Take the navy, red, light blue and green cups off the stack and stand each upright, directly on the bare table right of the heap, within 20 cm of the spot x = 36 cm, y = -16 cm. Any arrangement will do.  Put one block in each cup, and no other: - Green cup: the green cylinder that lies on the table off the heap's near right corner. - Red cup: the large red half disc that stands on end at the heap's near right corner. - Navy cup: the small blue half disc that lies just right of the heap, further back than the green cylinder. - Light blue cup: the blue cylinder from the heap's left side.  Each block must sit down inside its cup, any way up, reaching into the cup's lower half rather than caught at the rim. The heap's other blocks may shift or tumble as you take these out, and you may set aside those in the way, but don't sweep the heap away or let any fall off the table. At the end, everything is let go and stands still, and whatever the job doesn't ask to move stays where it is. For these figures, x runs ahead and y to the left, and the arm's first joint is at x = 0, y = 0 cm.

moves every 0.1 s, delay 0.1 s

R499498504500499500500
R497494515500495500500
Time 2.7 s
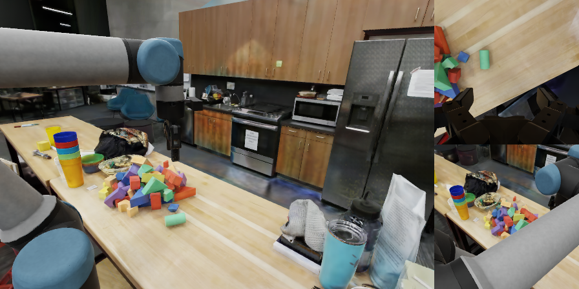C519 R468564401500600500534500406085

R493488532500489500500
R487484551500483501500
R478481568501479501500
R465482583501475501500
R449484594501472501500
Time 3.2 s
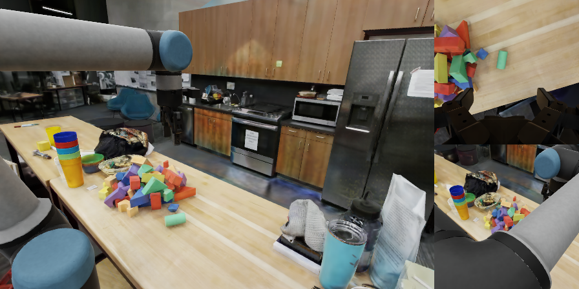C519 R463557421500600501553501415085

R429490602500469501500
R409496604500467501500
R388504600500466501500
R371510590500466502500
R411510553500479502500
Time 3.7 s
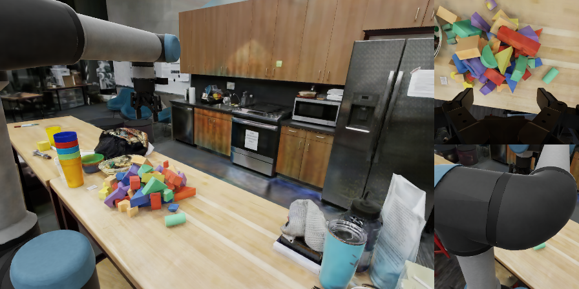C519 R426554466498600502587503451085

R405514543500480501500
R392519536500479501500
R403517531500481501500
R407520519500482501500
R407521511500483501500
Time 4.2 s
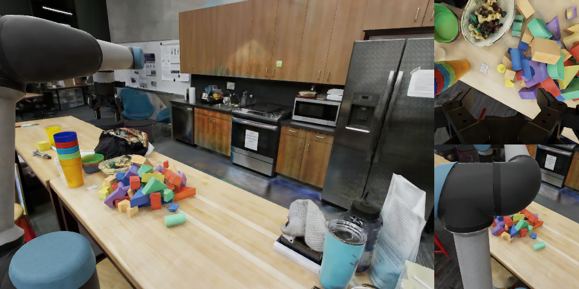C519 R382560485495600501598505481085

R382526510500479501500
R409522501499485501500
R443515498499490500500
R474509498499495500500
R494504498
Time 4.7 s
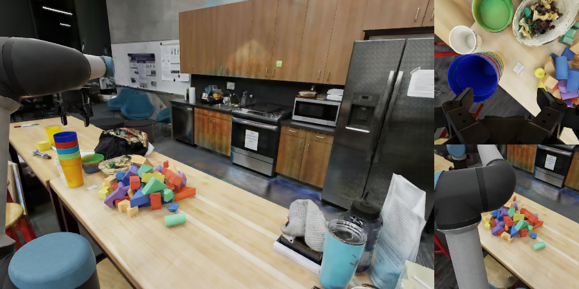C519 R345568488494600500600506504085

R499503499
R500502499
R500502499
R500502499
hold
R498507501500500500460
R496512503500500500460
R494516505500500500460
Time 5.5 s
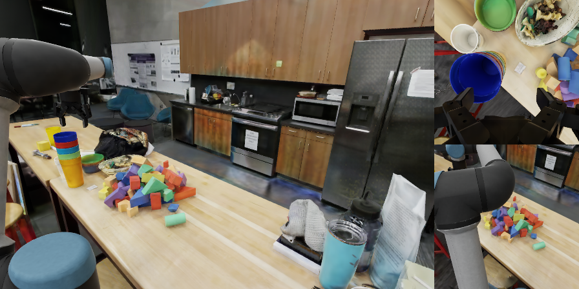C519 R343569488494600500600506505076

R493515506500500500461
R493514505500500500478
R496515503500500500486
R498516501
R499518500
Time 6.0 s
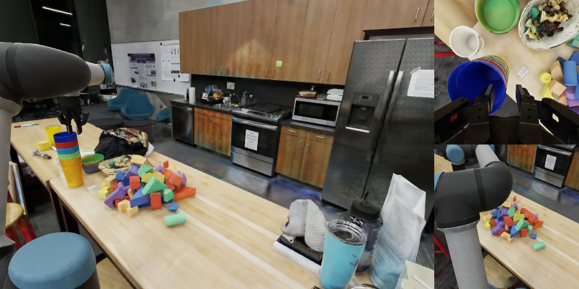C519 R341575490494600500600506505030

R499513500
R499508500500501500470
R499503500500500500470
R499502500499500500471
R499501500499500500486
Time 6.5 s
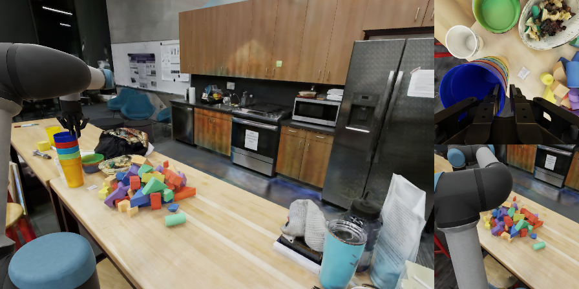C519 R341579490494600500600506504009

hold
hold
hold
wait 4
R500490500
R500479500
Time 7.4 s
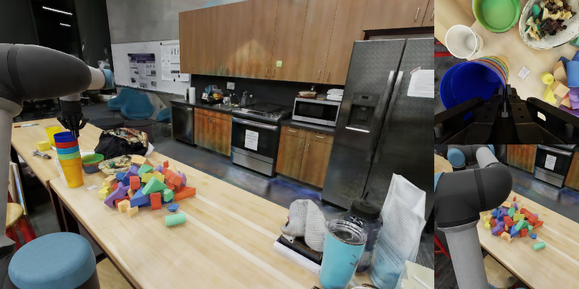C519 R341579490494600499600506504003

R500461500
R500450500
R500440500
R500438500
R504439498
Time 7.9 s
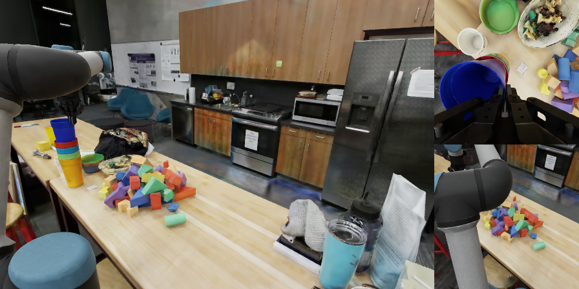C519 R341561490494600499600506504003

R507441496
R514452493
R518463491
R515481494
R508489497
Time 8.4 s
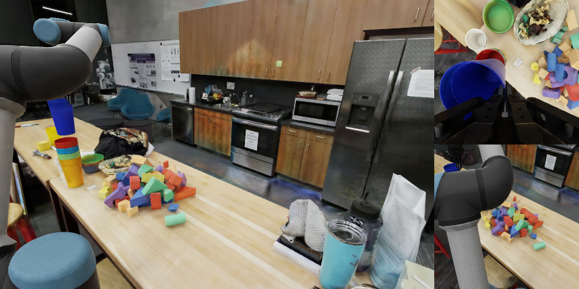C519 R345540487494600499600506504003

R502495501
R502496500
R502496500
R502498500
R501497501
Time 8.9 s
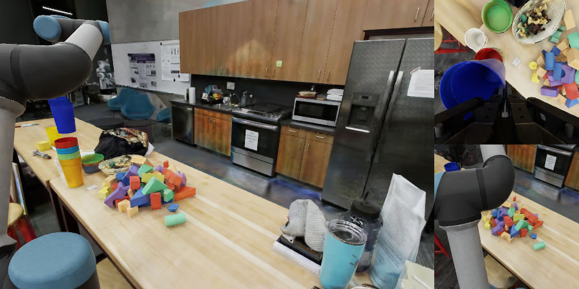C519 R346539487494600499600506504003

R501498500
hold
hold
hold
hold
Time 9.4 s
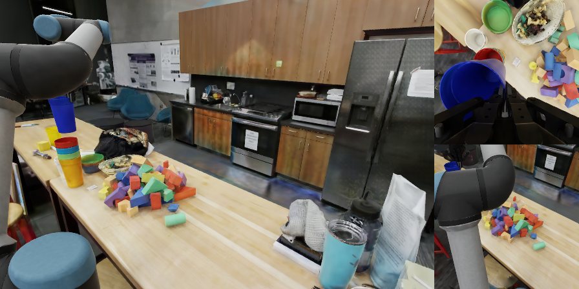C519 R346538487494600499600506504003

R505500502
R518503508
R538507516
R560511522501500499497
R581514526
R601518526
R619521523
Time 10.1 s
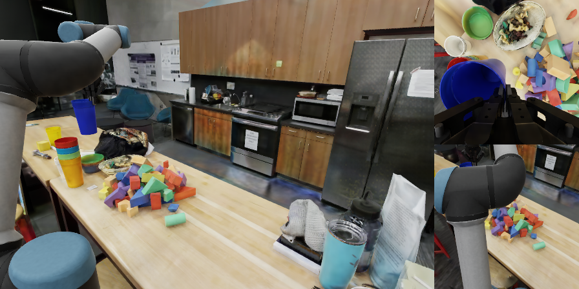C519 R370542495495600500600505504002

R634525515
R646527504500500499497
R655531491
R601520489
R603522479
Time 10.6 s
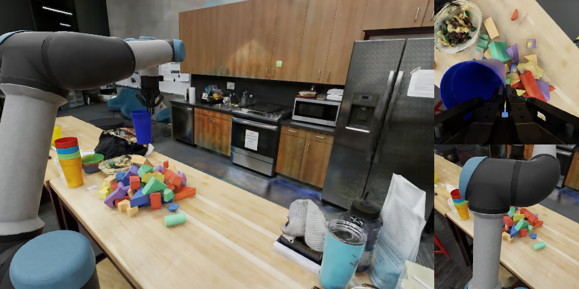C519 R431554498496600500600504504002

R615525465
R604522468
R600523457
R605527442
R594525446
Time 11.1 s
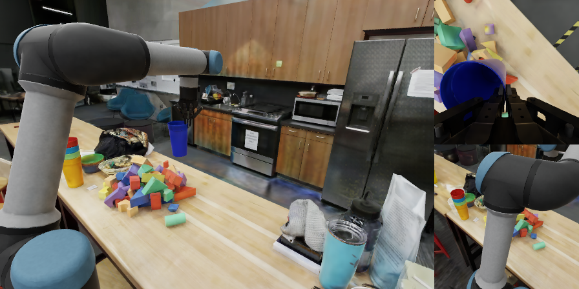C519 R475565484495600500600505504002

R586524438
R586528424
R576525430
R566524427
R562527416
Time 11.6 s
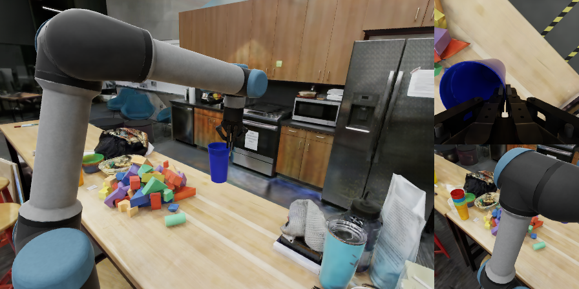C519 R514577454495600500600505504002

R576537383
R559534386
R544532393
R531529401499500501497
R520526413
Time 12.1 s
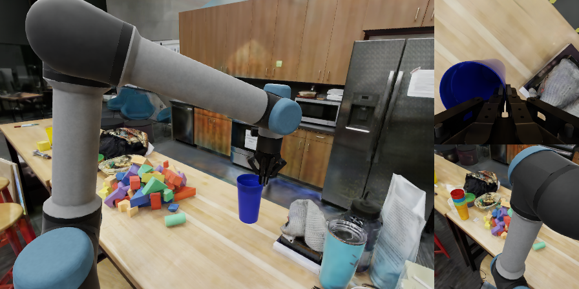C519 R540591408495600500600505504003

R511522426
R505518441
R502513457
R501508474
R500503488
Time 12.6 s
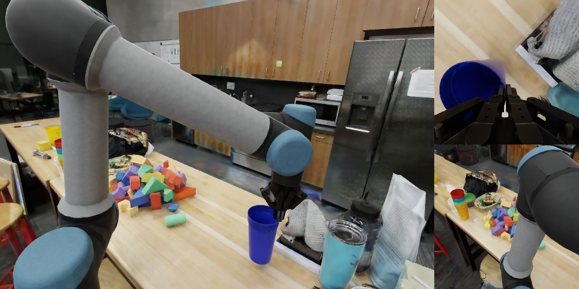C519 R545600379494600499600506504003

R499501497
hold
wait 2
R499507500
R499512500
R500513500
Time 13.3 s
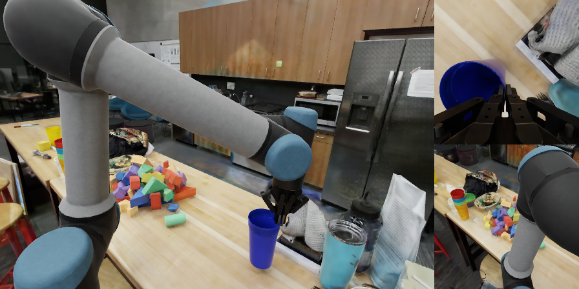C519 R545601378495600499600505504003

R500510500
R500508500
R499508500
R499508500
R499506500500500501527
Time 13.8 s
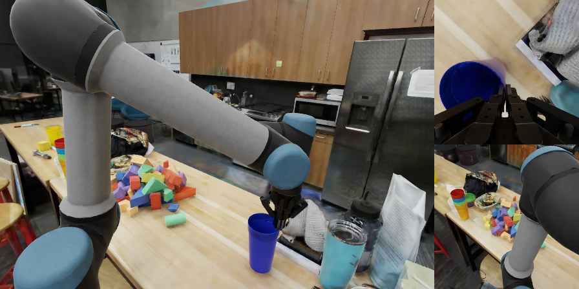C519 R545604378495600499600505504003

R500504500500500501527
R500502500500500501527
R500502500500500500515
hold
hold
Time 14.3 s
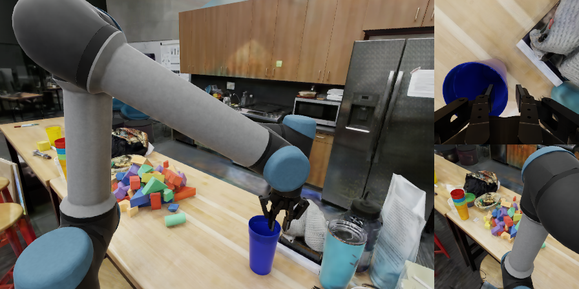C519 R545605378494600499600506504030

hold
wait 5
R500489500
R500479500
R500470500
R500470500
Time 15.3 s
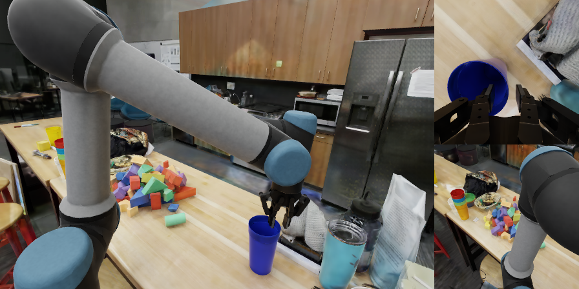C519 R545602377494600499600506504030

R500479500
R501489500
R500497500
R500498500
hold
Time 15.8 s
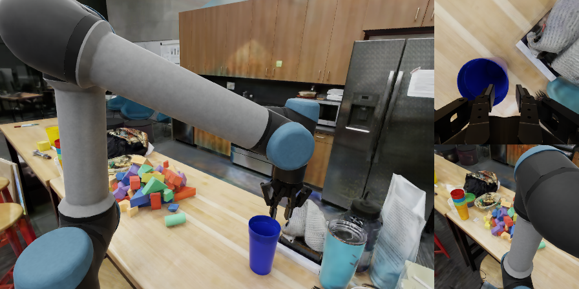C519 R545595378494600499600506504030

hold
R500498503
R499497513
R497496529500499500500
R493494547500498500500
R489493563500497500500
R482491577
R473490589500497500500
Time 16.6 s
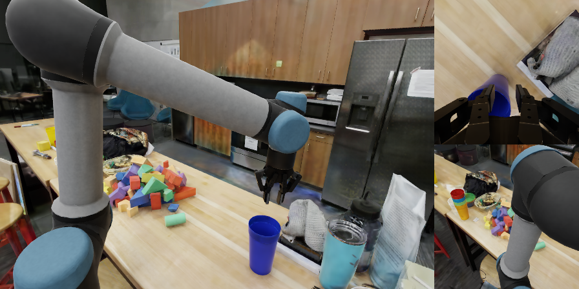C519 R542592395495600499600505506030

R462488599500496500500
R449488608500495500500
R435488613500496500500
R419488615500496500500
R402488614500496500500
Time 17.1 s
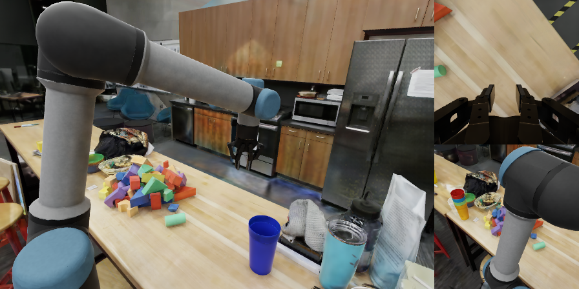C519 R521587441496600499599505512030

R431493573
R421494568500497500500
R403493569500497500500
R412494562500497500500
R404495554500497500500
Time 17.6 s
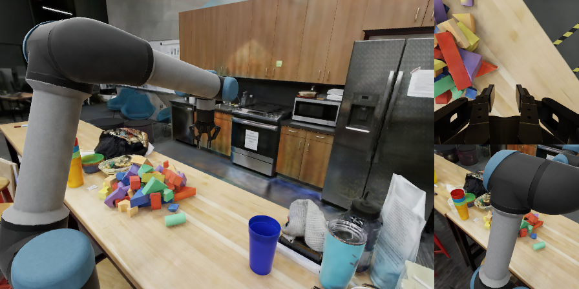C519 R482582478496600499598504517030

R387494551500496500500
R397495545500497500500
R395496534500497501500
R382496527500497501500
R393496524500497501500
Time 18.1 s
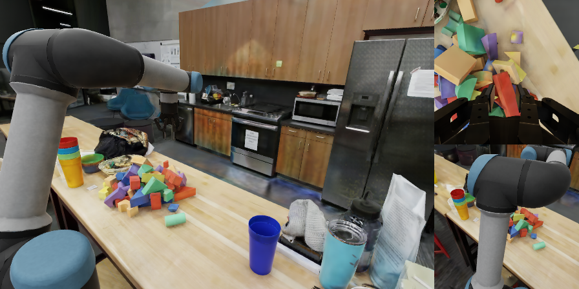C519 R439579497496600500598504522030

R395497513499497500500
R388497505499497500500
R399498504
R406499496500498501500
R405499490499498501500
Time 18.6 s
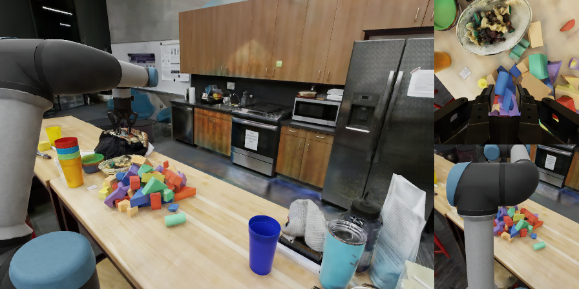C519 R392577502496600499596504526030

R377498483499497501500
R395499479
R415500479500498500500
R437501482
R461502488
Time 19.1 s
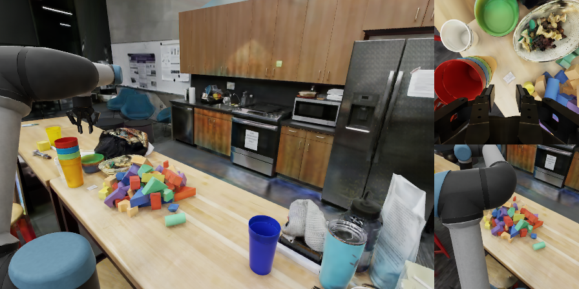C519 R347575495495600499596505529030

R483502494
R495502498
R498502499
R498502499
R499502499
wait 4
R499507500
R499513500
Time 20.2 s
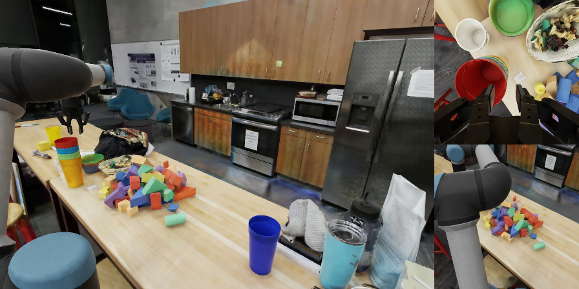C519 R341576492495600499595505529030

R499517500
R500517500
R500512500
R500513500
R500513500
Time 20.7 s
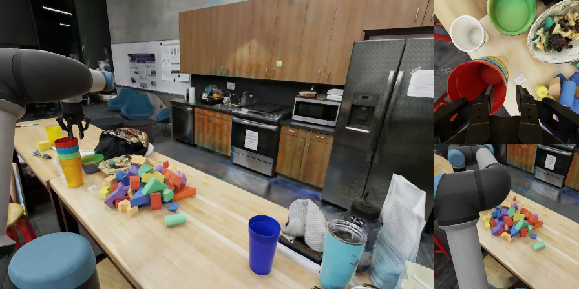C519 R340582492495600498595505529030

R500517500
R500510500500499500470
R500505501500499500470
R500501501500499500471
R500501501500500500486
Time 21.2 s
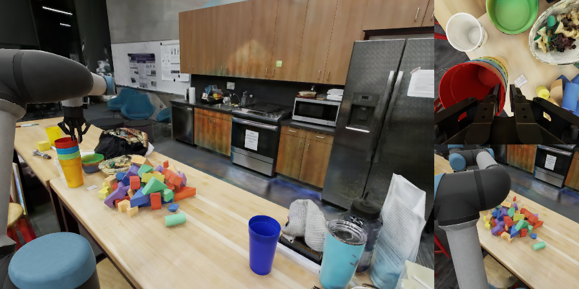C519 R340586492495600498595505530009

hold
hold
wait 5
R500489500
R500478500
R500460500
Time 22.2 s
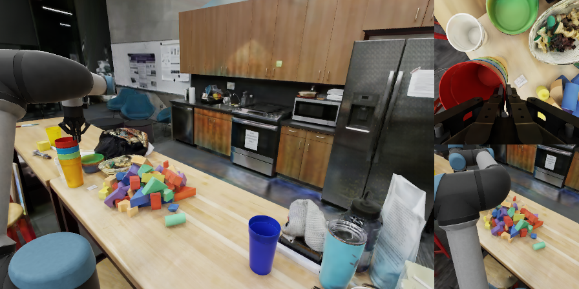C519 R340585492495600498595505530003

R500449500
R500439500
R500437499
R504437497500502500497
R507440495500504500497
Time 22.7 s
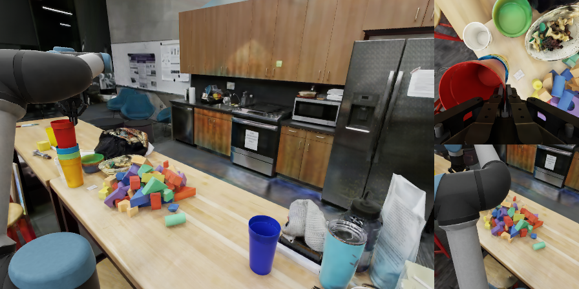C519 R340562493495600498595505530003

R513451491500508500497
R517462489500510500497
R514480491500508500497
R507489496500503500497
R502496499
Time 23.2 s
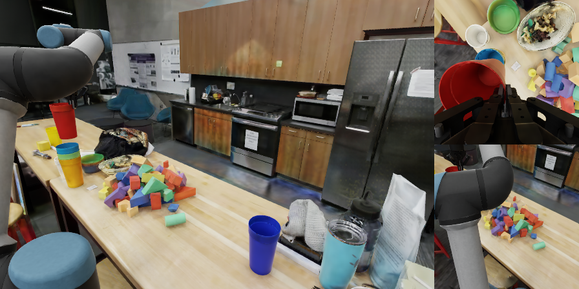C519 R345546490495600498598505520003

R502496499
R502498499
R501498499
R501497499
R501498499
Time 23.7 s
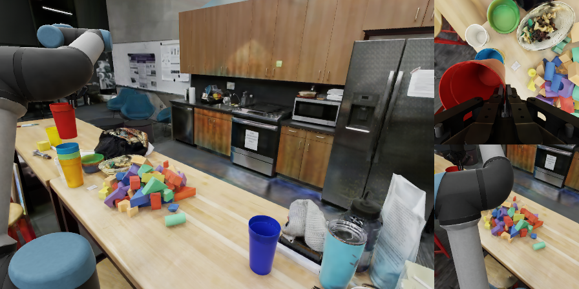C519 R345545489495600498598505520003

R501498499
hold
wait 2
R505500501501501500497
R521501505500504500497
R545502510500508500497
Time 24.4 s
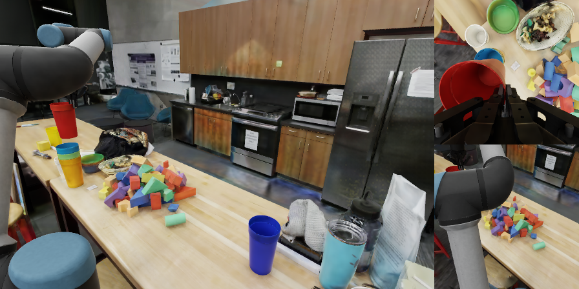C519 R347545489495600499598505519003

R571503514500512500497
R594505513500516500497
R614507509500520500497
R631510500500523500497
R643513487501526500497
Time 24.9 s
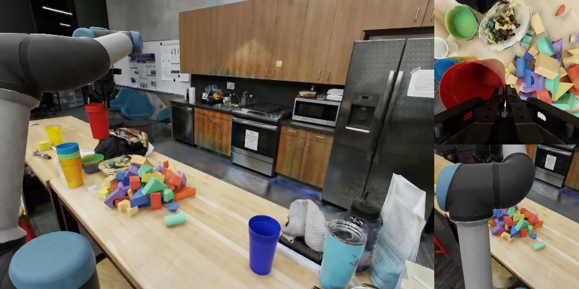C519 R384547494495600500600505497003

R650517471501528500497
R651521454500530500497
R596515466500519500497
R592517455500520500497
R596523439500523500497
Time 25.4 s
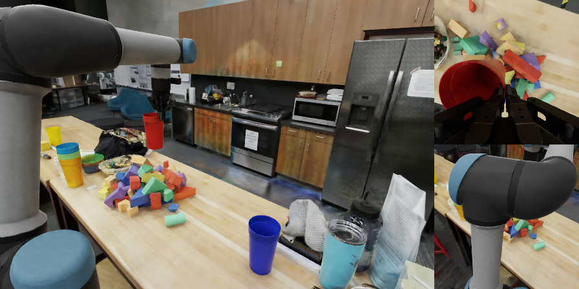C519 R443554480495600502591505459003

R587521443500521500497
R577522436500521500497
R574528423500523500497
R592541389500533500497
R573542387501532500497
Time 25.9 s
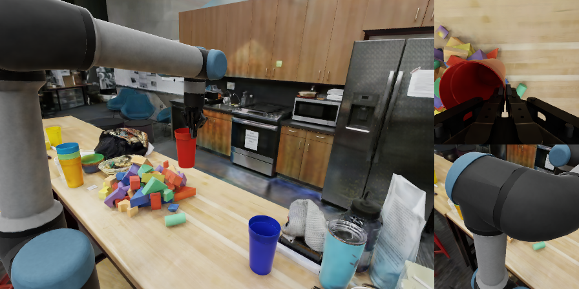C519 R482566449496600503571505429003

R555544388501531500497
R537545393500529500497
R522545403500527500497
R510542414500525500497
R502539426500523500497
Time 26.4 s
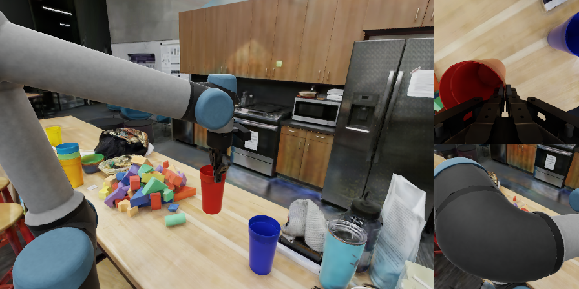C519 R502585401498600505531506405002

R497535439500519500497
R494530452500515500497
R494522466500511500497
R496514480500507500497
R498506492500503500497
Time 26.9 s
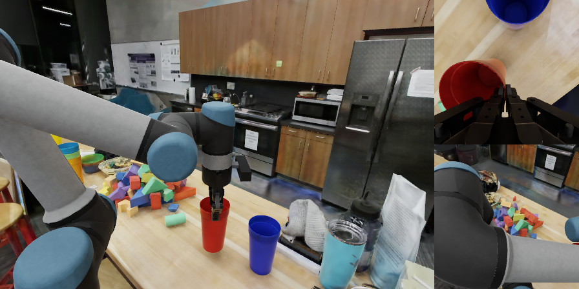C519 R500599377500600506506506400002

R500502498
hold
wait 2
R500507500
R500513500
R500514500
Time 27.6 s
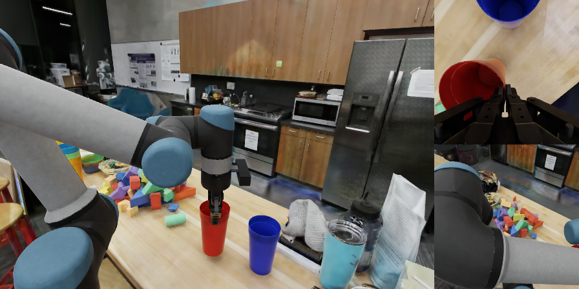C519 R500600376500600506505506400002

R500510500
R499507500
R499507500
R499507500
R500505500500500501527
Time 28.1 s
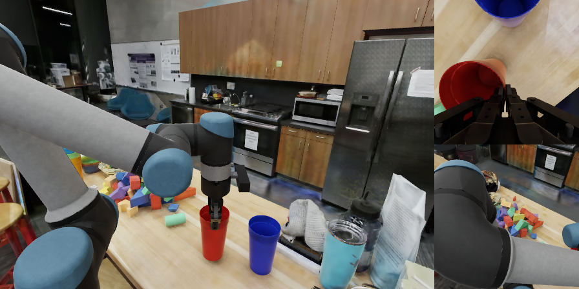C519 R500604376500600506505506400002

R499503500500500501527
R500501500500500500527
R500501500500500500515
hold
hold
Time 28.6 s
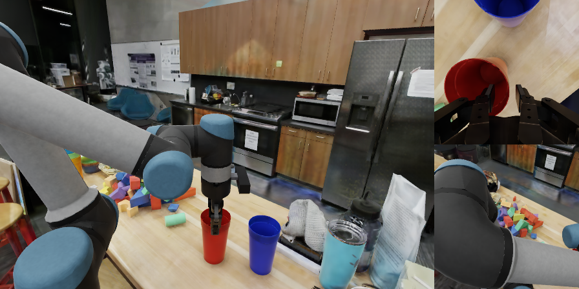C519 R500605376500600506505506400030

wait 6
R500490501
R500479500
R500470500
R500470500
R500480501
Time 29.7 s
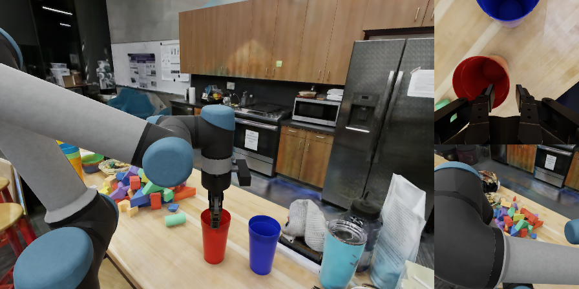C519 R500598376499600506505506400030

R500490501
hold
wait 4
R500499502
R501496509500497500500
R502492519500493500500
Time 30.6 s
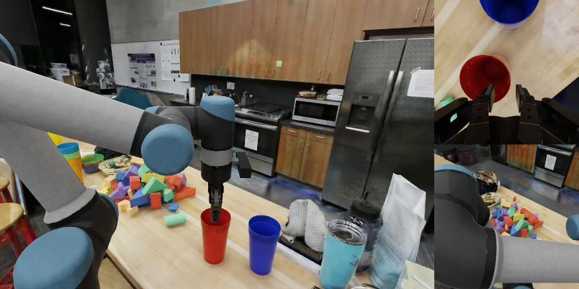C519 R500594377500600506505506400030

R503488531500488500500
R502485542500485500500
R500482554500482500500
R495480565500479500500
R489480575500476500500
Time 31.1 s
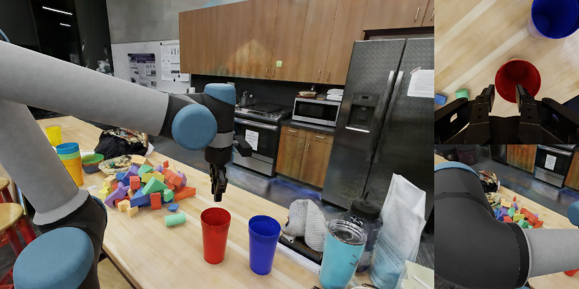C519 R501588394499600506525506403030

R480480585499473501500
R470482593499472501500
R457483600499470500500
R442486603500469500500
R426488605500468500500
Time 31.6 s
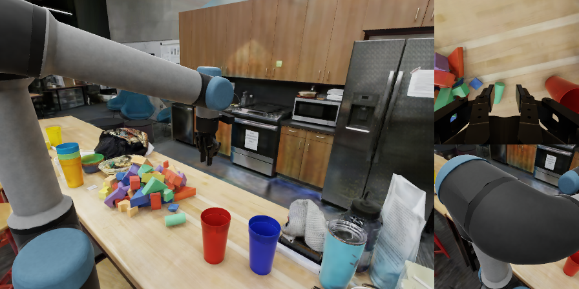C519 R488579434497600504563505422030

R411492602500468501500
R395495597500468500500
R382499587499468500500
R370503577499468500500
R363506563499469500500
